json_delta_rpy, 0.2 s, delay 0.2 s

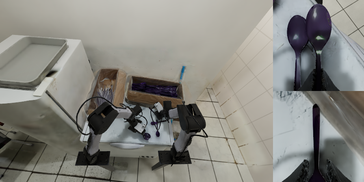R 345 -196 30, 45 32 -83, 58 -81 0, 24. L 175 -40 45, -36 -43 -83, -77 64 1, 7. Camera -116 12 940, 62 -3 -79, -1 -100 3

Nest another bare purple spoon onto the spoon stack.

{"right": {"grip": 0.25}, "left": {"position": {"x": 5.1, "y": -4.6, "z": -0.5}, "rotation": {"roll": -0.1, "pitch": -0.3, "yaw": 0.5}, "grip": 0.00}}
